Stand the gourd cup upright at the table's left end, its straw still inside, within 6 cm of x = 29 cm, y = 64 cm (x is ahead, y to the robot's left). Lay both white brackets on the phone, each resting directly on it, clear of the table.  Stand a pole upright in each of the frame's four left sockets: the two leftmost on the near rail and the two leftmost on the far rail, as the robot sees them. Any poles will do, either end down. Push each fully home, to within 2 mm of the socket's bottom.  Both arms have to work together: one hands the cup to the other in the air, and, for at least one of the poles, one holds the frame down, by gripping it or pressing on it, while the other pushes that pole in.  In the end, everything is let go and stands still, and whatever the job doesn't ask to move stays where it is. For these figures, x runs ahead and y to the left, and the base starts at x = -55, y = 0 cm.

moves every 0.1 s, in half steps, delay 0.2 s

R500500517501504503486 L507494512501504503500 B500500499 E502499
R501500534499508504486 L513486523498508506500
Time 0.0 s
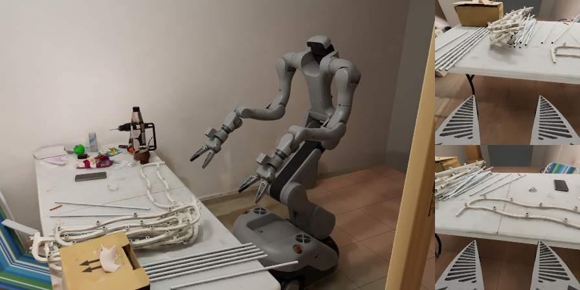C521 R464716749438563452442504581119e599661825 L537721662436565459446499584119e664661730 E500533

R501502552498512506493 L524484533500512507500
R502504562500514507500 L526482539499514509500
R504506584499520512500 L538472555498520513500
R505504604498524513500 L550464570499526516500
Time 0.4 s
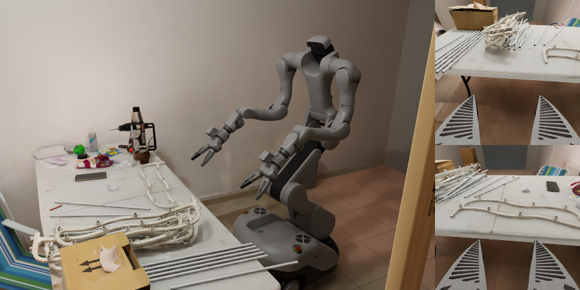C521 R465716758433560457448503585104e605662828 L541717668429561464453497588119e674662731 E500533

R510508615498526513500 L560464576497528515500
R510508618500528514500 L559462581496530517500
R512510619500528514500 L560462583498530518500
R510508618499528516500 L561462585498530518500
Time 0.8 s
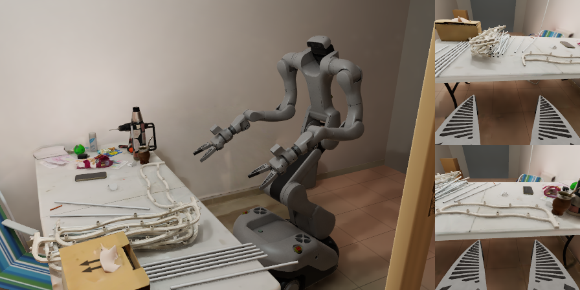C521 R465715780420551469464499593104e618662832 L551708682416550479472494596119e693659734 E500533

R509506619499528516500e548494532 L560460586498532518500
R512510619498528513500e537496535 L560460586498532518500
R509508619498528513500 L558460585498530518500
R509506619500528514500 L557460587499530519500
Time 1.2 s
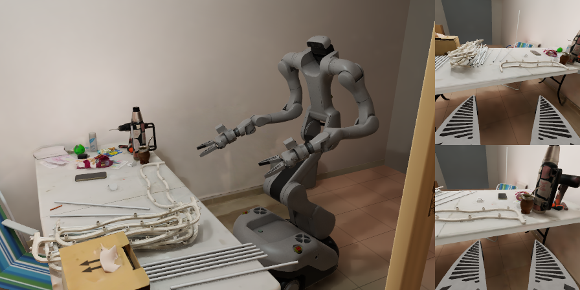C521 R467715805410541486484498599104e628661836 L562699698407538498495493600119e711652737 E500533

R511508616497528515500 L557458587499530519500
R510508615497526515500e507500522 L558460582498530518500
R509506612497526515500e499502523 L556460578498528518500
R506502613500526514500 L554462575498528518500
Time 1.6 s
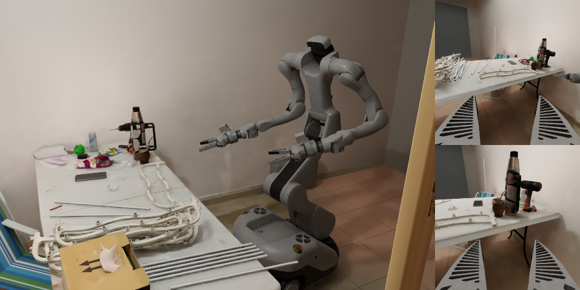C521 R469715833405530506506499600104e631661839 L575689716405523521520496598119e722644739 E500533

R505504593498522511500 L544470561498522513500
R504502565497516508500 L533478544499516509500
R503500550497512508500e488504514 L525482534500512507500
R500500546498512506500e487506515 L523484527500510507500
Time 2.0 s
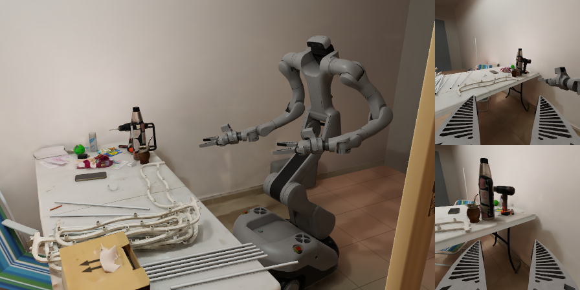C521 R471716849405524518519499598104e630661841 L582683727407515534534499594119e726641739 E500533

R498496525499506504500 L514492514499506504500
R498496506 L505498503
hold
hold
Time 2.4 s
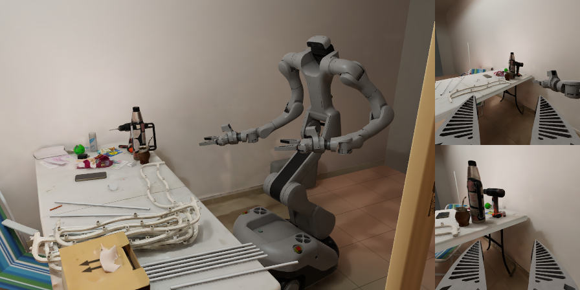C521 R472716855405521523523501597104e629661842 L585682730408513538538500592119e727640739 E500533

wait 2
B505502498
B509503496
B514504495
B518506495
B520506495
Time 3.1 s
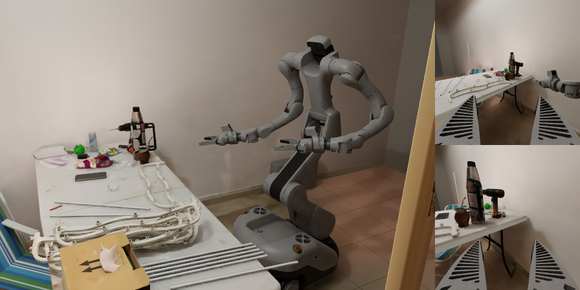C521 R471716855405521523524501597104e628661841 L584682729408513538539500592119e726640738 E500533

B521507495
B521507494
B521507494
B521507494
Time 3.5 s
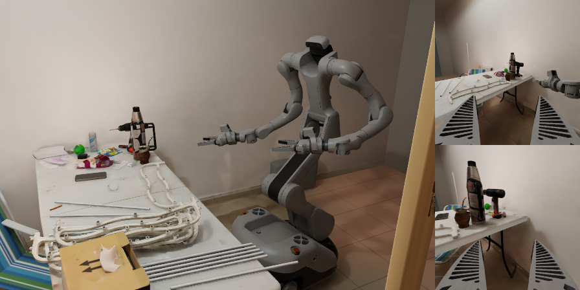C521 R469716853405521524525501597104e626661838 L580681726409513539540500592119e723640733 E500533

B521507495
B521507495
B521507495
B521507494
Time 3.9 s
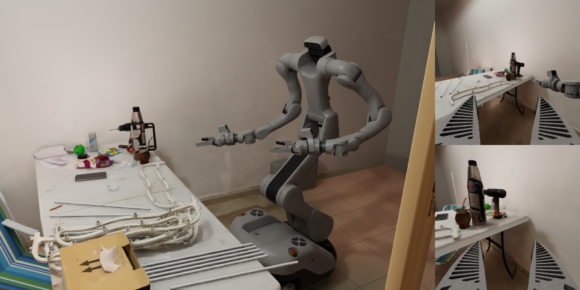C521 R466716851406521525526501597104e623661834 L576681722409513540541500591119e719640728 E500533

B521507494
B521507494
B521507495
B521507495
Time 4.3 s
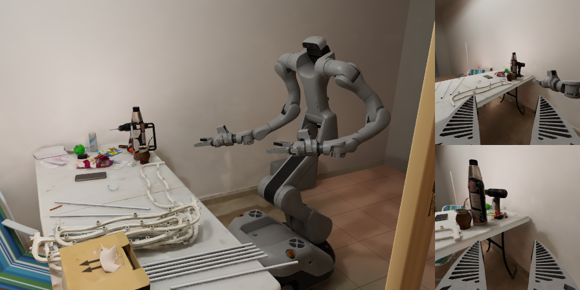C521 R464716848406521527527501596104e620661829 L572681719410513541542500591119e715640723 E500533

B521507495
B521507494
B521507494
B521507494
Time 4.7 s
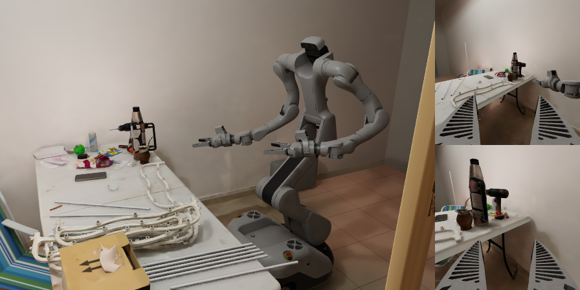C521 R461716846406521527528501596104e618661825 L568681715410513542543500590119e711640718 E500533

B520507494
B520508495
B520508495
B521508495
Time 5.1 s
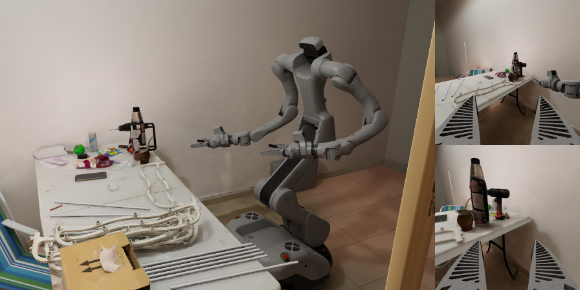C521 R459716844406521529529501596104e615661821 L564681712411513543544500590119e707640713 E500533

B521507494
B521507494
B521507494
B521507495
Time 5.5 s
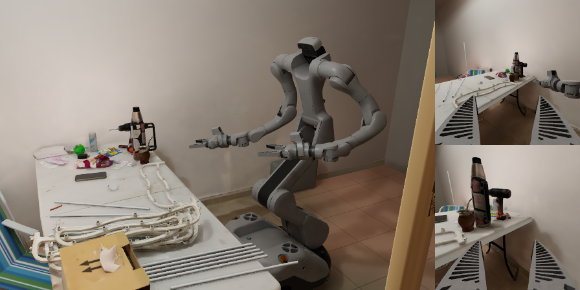C521 R457716842407521529530501595104e613661818 L561681709411513544545500590119e703640708 E500533

B521507495
B521507495
B521507495
B521507494
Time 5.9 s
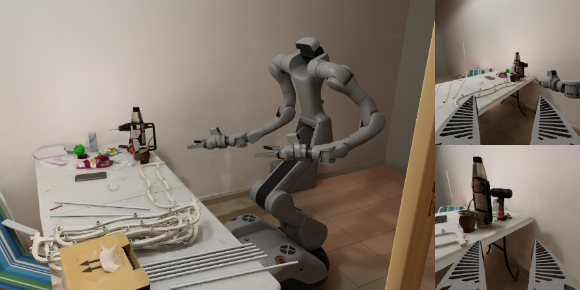C521 R454716839407521530531501595104e610661814 L557681705412513545545500589119e699640703 E500533

B521507494
B521507494
B521507495
B521507495
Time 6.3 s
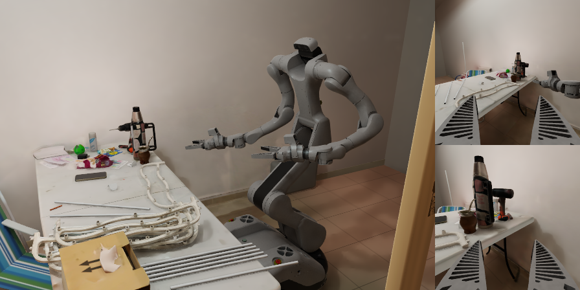C521 R451716837407521532533501595104e606661810 L552681702412513546547500588119e695640698 E500533

B520507495
B520507494
B520507494
B521508494
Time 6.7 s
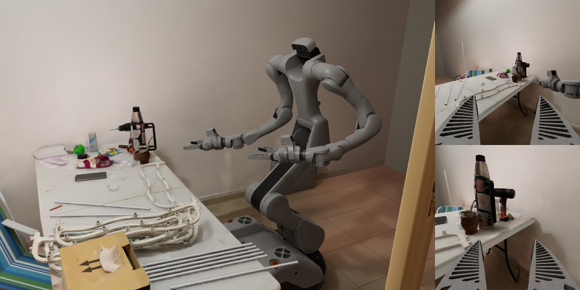C521 R448716835408521533534501594104e603661806 L548681698413513547548500588119e691640693 E500533

B521508495
B521508495
B521507495
B521507495
